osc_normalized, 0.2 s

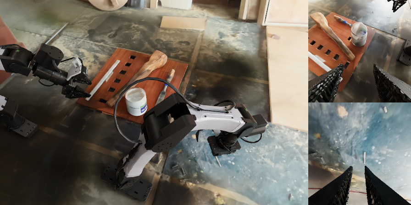R 242 -582 77, -2 1 -100, 60 -80 -2, 30. L 215 -14 207, 40 -58 -71, -82 -57 0, 70. Camera -117 -481 776, 54 27 -80, 43 -90 -1

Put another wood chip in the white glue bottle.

[-0.006, -0.023, -0.046, 0.003, 0.005, -0.001, 0.35, 0.000, 0.000, 0.000, 0.000, 0.000, 0.000, -0.49]
